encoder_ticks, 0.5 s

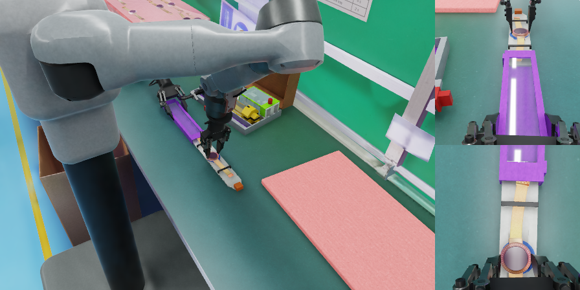R joints 33 62 -102 107 67 -41 -11, 347 -37 21, -1 16 -99, 100 7 0, 39. L joints 36 -26 29 -79 -31 -21 57, 349 211 15, 1 -84 -54, -100 0 0, 56. Camera -64 -776 793, 38 65 -66, 87 -50 0
2419,2755,887,3268,2811,1582,1921,39,2454,1748,2376,1151,1699,1809,2702,56

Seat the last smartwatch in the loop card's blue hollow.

2427,2765,878,3265,2821,1583,1926,50,2454,1748,2376,1151,1699,1809,2702,41
